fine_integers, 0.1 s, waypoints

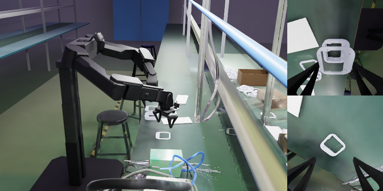R 525 -243 85, 0 0 -100, 71 -70 0, 99. L 430 21 75, 0 0 -100, -100 0 0, 85. Camera 560 -1766 809, -10 93 -34, 99 10 0
52486,-24263,8482,28983,12088,38,9879,43002,2145,7462,-22217,22176,-11,8543

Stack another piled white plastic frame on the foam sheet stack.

52330,-24243,8283,29134,11996,-7,9996,42926,1843,6409,-22157,22187,-160,7909
